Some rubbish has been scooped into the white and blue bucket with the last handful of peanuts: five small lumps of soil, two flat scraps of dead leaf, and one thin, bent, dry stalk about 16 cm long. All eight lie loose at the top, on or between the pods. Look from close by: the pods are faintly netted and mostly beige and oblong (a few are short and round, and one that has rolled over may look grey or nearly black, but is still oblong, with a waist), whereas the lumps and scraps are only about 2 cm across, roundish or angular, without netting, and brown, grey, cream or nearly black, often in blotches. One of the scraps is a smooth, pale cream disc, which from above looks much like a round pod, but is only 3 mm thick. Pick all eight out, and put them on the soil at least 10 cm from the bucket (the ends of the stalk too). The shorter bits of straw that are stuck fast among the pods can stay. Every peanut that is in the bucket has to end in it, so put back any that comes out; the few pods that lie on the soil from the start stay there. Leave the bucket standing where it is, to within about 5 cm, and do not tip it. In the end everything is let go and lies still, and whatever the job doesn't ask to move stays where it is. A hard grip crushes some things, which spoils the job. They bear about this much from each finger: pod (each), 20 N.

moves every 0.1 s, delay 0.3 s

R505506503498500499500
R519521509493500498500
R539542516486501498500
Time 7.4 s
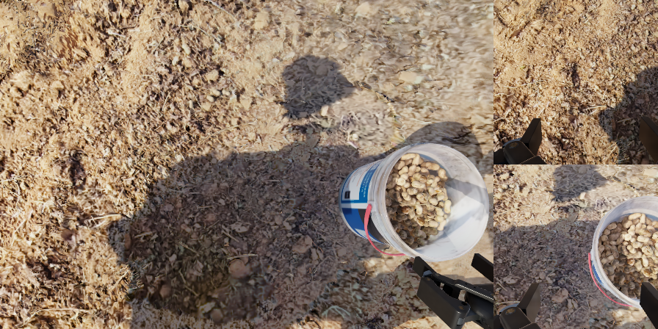C579 R586607233501589545600498502087 L416605232501589546600498502088

R557559517481501499500
R565566513481501501500
R562561506484501503500
R545543501489501504500
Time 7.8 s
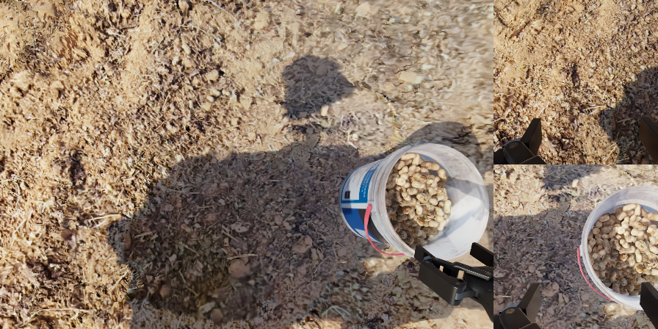C579 R597619237503595533600496501087 L416605232501589546600498502088

R522521499495501503500
R506504500
hold
hold
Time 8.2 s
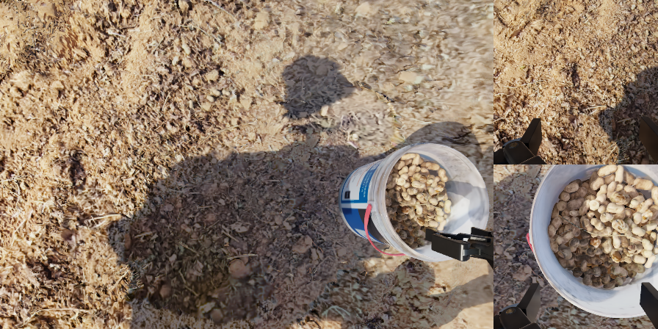C579 R615637239500599517600500501087 L416605232501589546600498502088

hold
R506505507496500500500
R519518523490500499500
R532532537484500500500
R532533534485500500500
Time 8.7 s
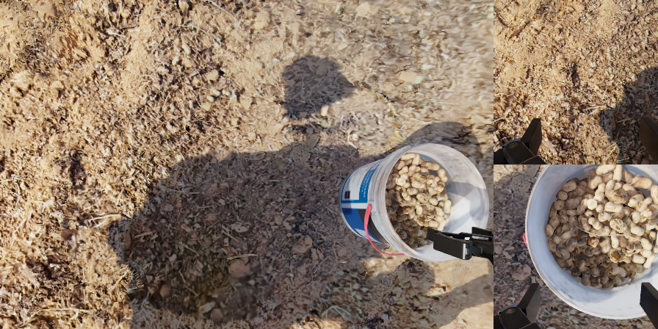C579 R615637239500599517600500500087 L416605232501589546600498502088

R519519518491500501500
R505506505
hold
hold
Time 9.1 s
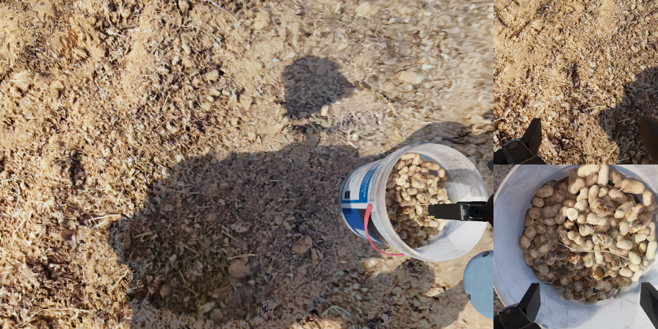C579 R624647250500600500600500500087 L416605232501589546600498502088

hold
R498506500500501500460
R497511499500502500460
R495516498500503500460
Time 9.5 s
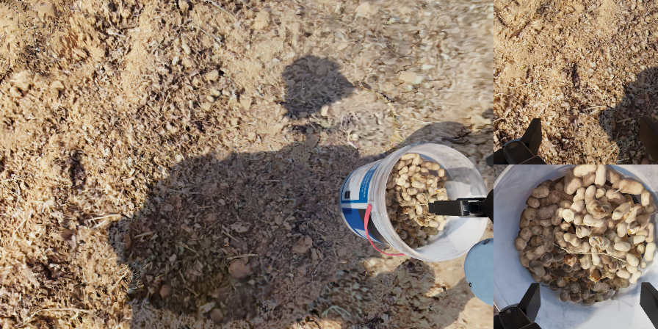C579 R625647250500600500600500500087 L416605232501589546600498502088

R495516498500503500460
R495516498500503500470
R495515498500503500480
R496513498500502500489
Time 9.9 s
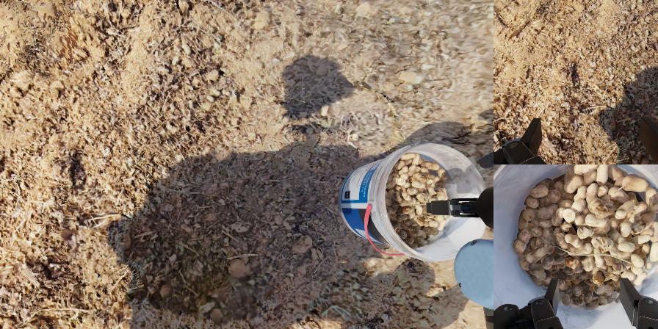C579 R623652250500600500600500497042 L416605232501589546600498502088

R497509499
R497508499500501500500
R497509499500502500500
R497510498
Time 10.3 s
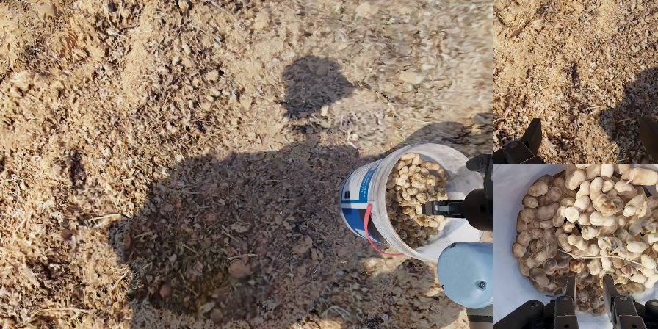C579 R622656249500600500600500495027 L416605232501589546600498502088

R497509499500502500500
R497508499
R497508499500502500500
R498507499
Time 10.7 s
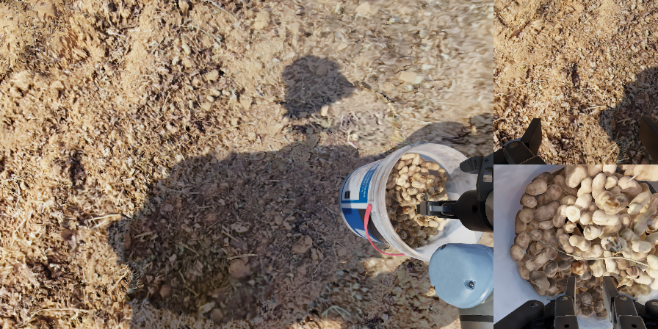C579 R621659249500600500600500493027 L416605232501589546600498502088

R498507499
R499506499500501500500
R499505499
R498504500
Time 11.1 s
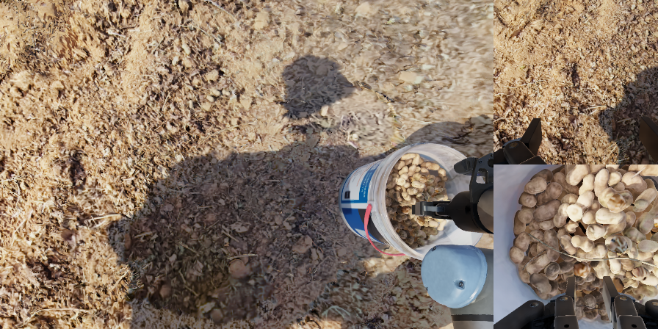C579 R620661248500600500600500491027 L416605232501589546600498502088

R498504500
R498504499499501500500
R499504499
R499504499
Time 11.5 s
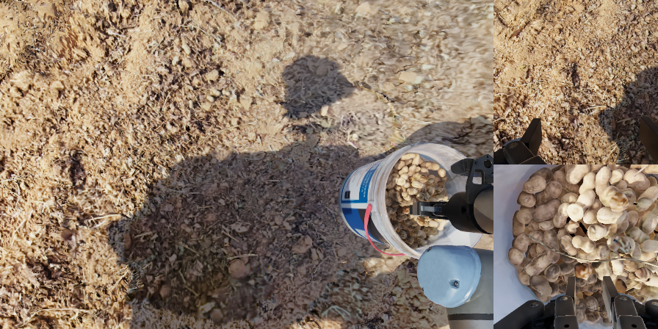C579 R620662248500600500600500490027 L416605232501589546600498502088

R500503500
R499503499
R499503499500501499500
R499503499
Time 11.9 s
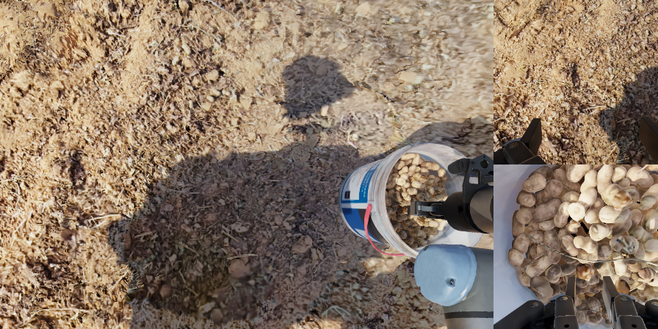C579 R619664248500600500599500489027 L416605232501589546600498502088

R499503500
R499502500
R499503500
R499503499
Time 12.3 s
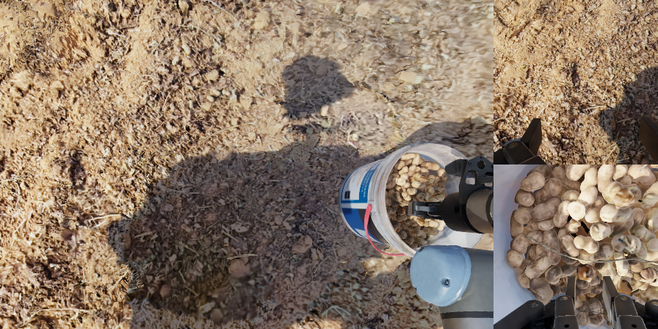C579 R619665248500600500599500488027 L416605232501589546600498502088

R500503499
hold
hold
hold
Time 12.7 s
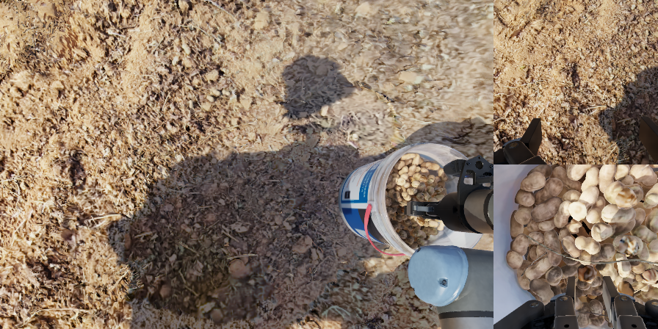C579 R619666248500600500599500488027 L416605232501589546600498502088

hold
R500505500
R500509500
R500513500
R500513500
R500512500
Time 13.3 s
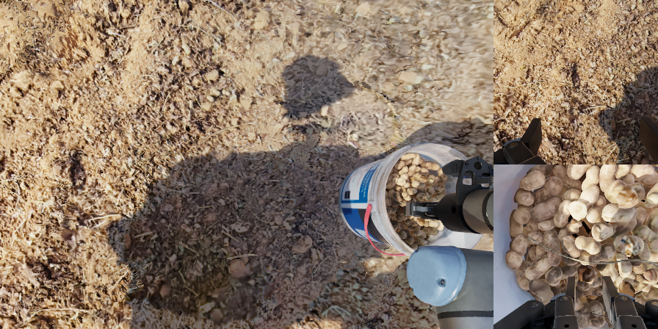C579 R619667248500600500599500488027 L416605232501589546600498502088

R500510500
R500507500
R500505500
R500503500
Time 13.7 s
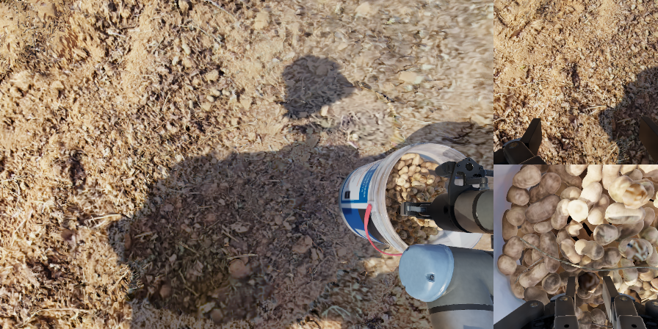C579 R619671248500600500599500488027 L416605232501589546600498502088

hold
R500501500500501500483
R500500500500501500483
R500500500500501500483
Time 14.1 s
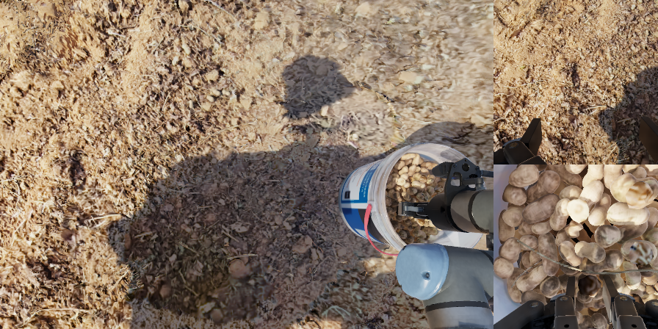C579 R619673248500600500599500488027 L416605232501589546600498502088

R500500500500500500490
R500500500500500500490
R500500500500500500490
hold
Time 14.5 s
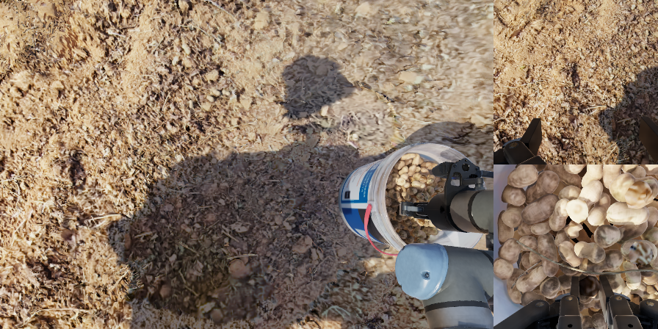C579 R619673248500600500599500488020 L416605232501589546600498502088

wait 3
R500498498
R499495497
R499489493
R498484490
R497472493
R497462497
R489457514
R481460527
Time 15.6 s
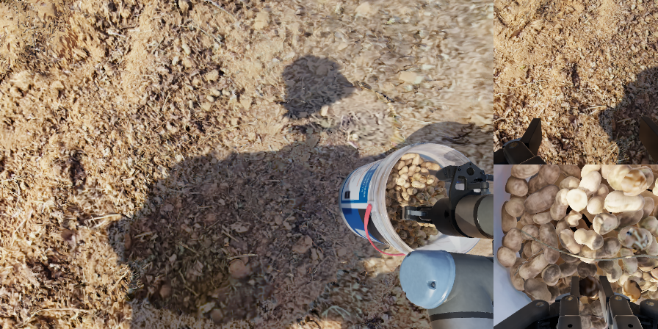C579 R618668245500600499599500487020 L416605232501589546600498502088

R472464538
R470467537
R465468533
R462468529
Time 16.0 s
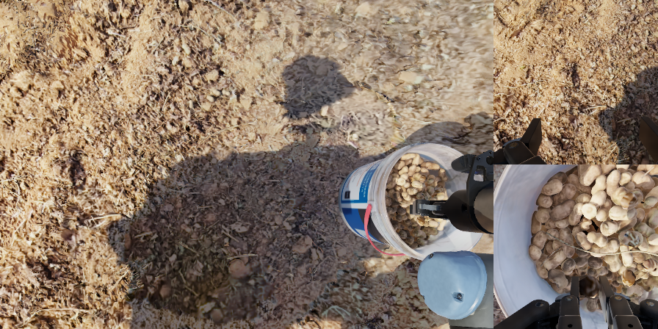C579 R613653252500600500599500487020 L416605232501589546600498502088

R457468524
R456468522
R454469519
R454469518
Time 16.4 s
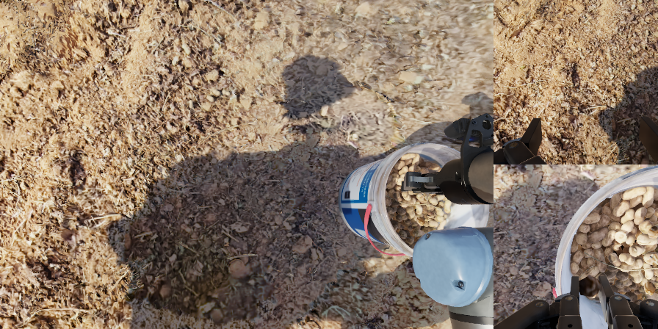C579 R599642263500600500599499487020 L416605232501589546600498502088

R470480511
R486491505
hold
hold
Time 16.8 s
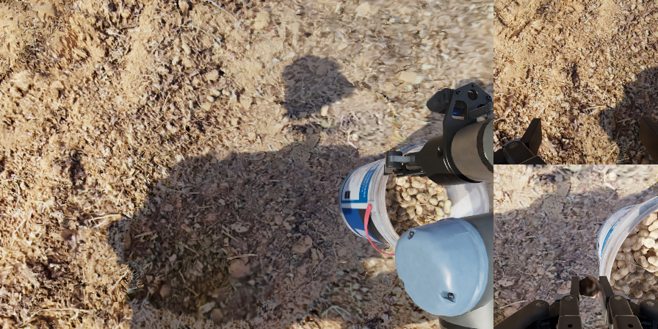C579 R584631269500600500599499487020 L416605232501589546600498502088

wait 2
R496505504
R487522514
R473547527
R459572536
R448590538
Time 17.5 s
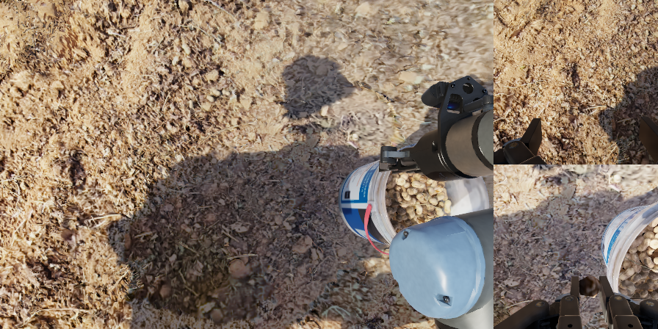C579 R582633270500600500599500487020 L416605232501589546600498502088

R441603534
R438609525
R440608514
R446601504
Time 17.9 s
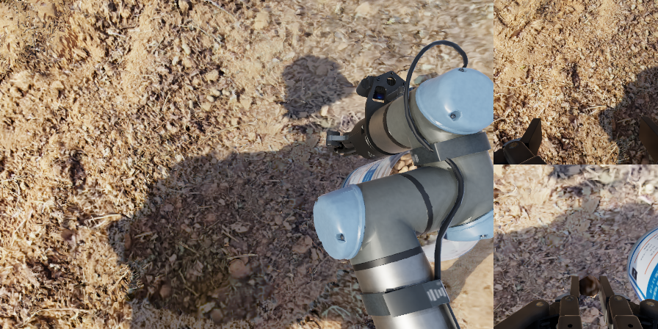C579 R563668284500600500599500487020 L416605232501589546600498502088

R455588496
R466568493
R479543493
R491519496
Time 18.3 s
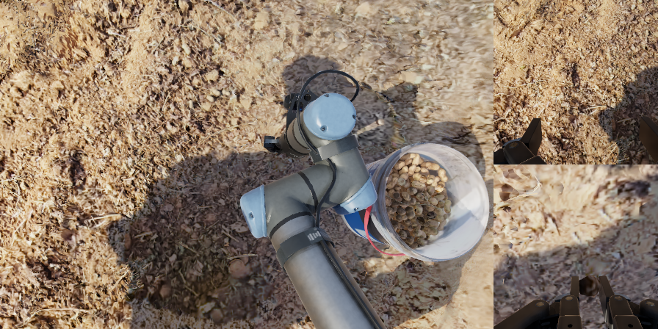C579 R545699286500600500599500487020 L416605232501589546600498502088

R498505499
hold
hold
hold
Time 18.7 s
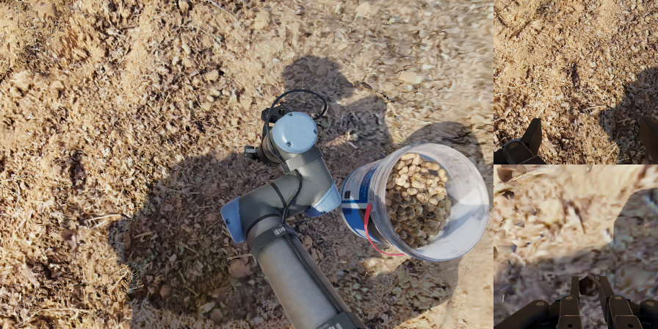C579 R540710284500600500599500487020 L416605232501589546600498502088

hold
R499505500
R499511500
R500513500
R501510499
R501505499500500500514
R500503499500500500509
R500501500500500500509
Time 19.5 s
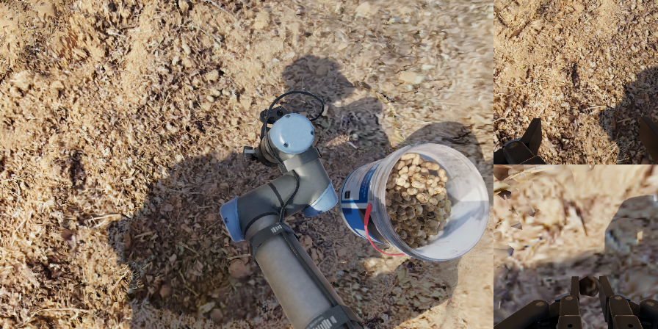C579 R540714284500600500599500488020 L416605232501589546600498502088

R501500499
R501493499
R500487500
R502473500
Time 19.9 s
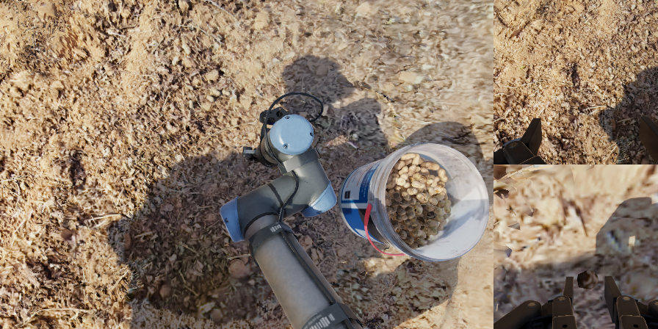C579 R540714284500600500599500488029 L416605232501589546600498502088

R503464500
R514452496
R523448492
R534447488
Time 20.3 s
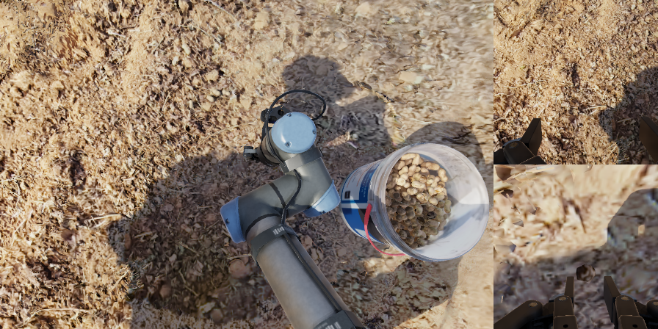C579 R541707284501600499599499488029 L416605232501589546600498502088

R537450486
R541454485
R541454485
R542454485
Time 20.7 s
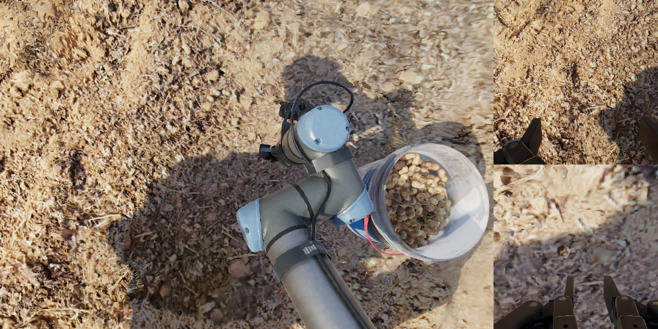C579 R551689280501600500599499488029 L416605232501589546600498502088

R540453485
R539451486
R538450487
R537449487
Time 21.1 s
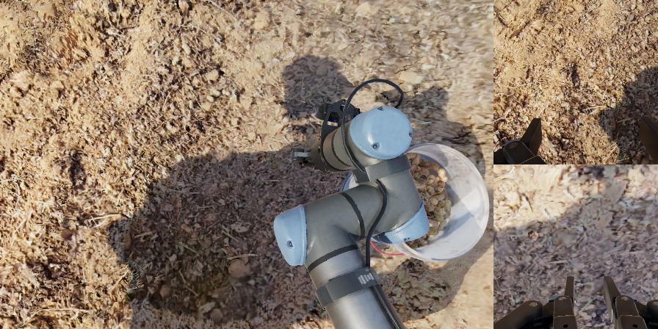C579 R565673275501600499599499488029 L416605232501589546600498502088

R537449486
R538451483
R540452482
R541457479
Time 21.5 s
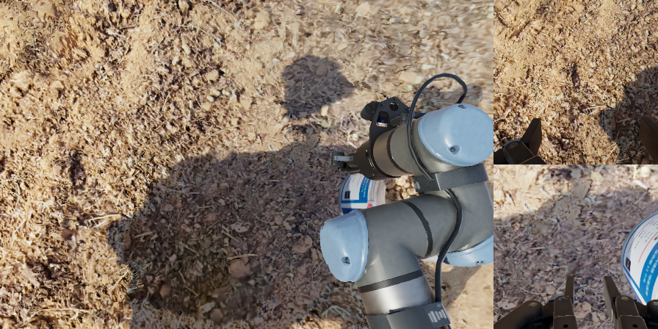C579 R579655270501600499599499488029 L416605232501589546600498502088

R543459477
R544462474
R545463474
R545464473
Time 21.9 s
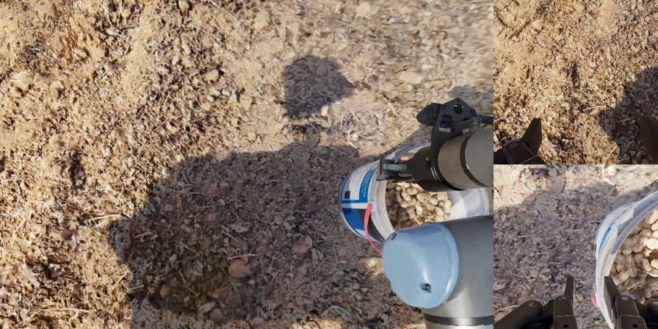C579 R594639263501600499599499488029 L416605232501589546600498502088

R546465473
R530477482
R513490492
hold
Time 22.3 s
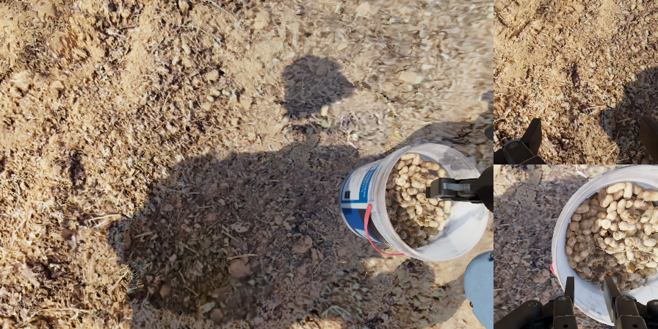C579 R612625253500600500599500488029 L416605232501589546600498502088

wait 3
R504509499
R514534497
R527566491
R535591482
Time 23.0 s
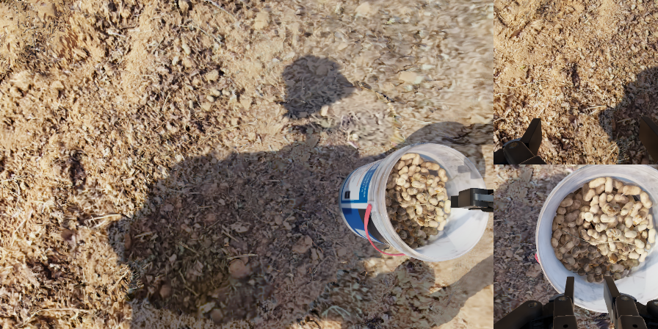C579 R613625252500600500599500488029 L416605232501589546600498502088

R535597472
R529585467
R520558473
R509527486
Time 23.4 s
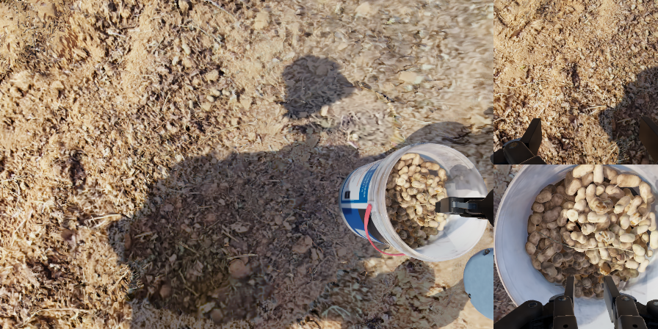C579 R624652247500600500599500488029 L416605232501589546600498502088

R503507496
hold
hold
hold
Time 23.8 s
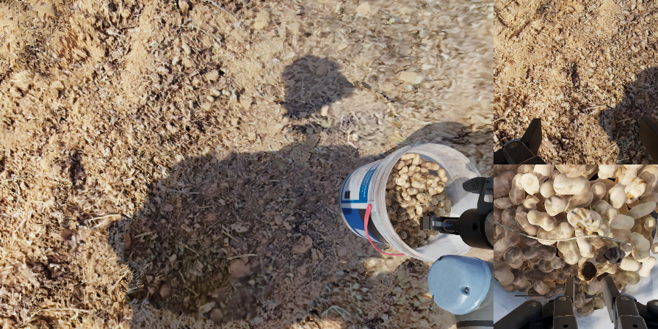C579 R629667240500600500599500488029 L416605232501589546600498502088

R500505500
R500510500
R500514500
R500514500
R500512500
R500511500
R500507500
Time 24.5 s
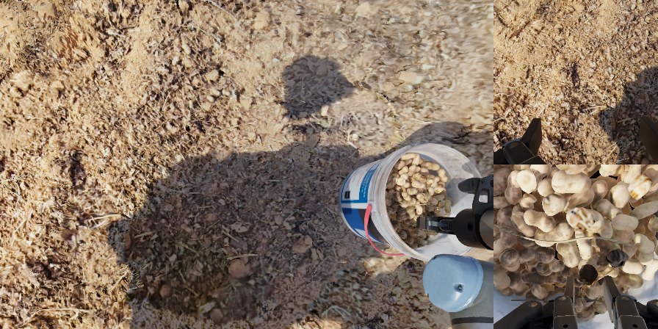C579 R629670240500600500599500488029 L416605232501589546600498502088

R500506500
R500503500
R500503500
R500501500500500500480
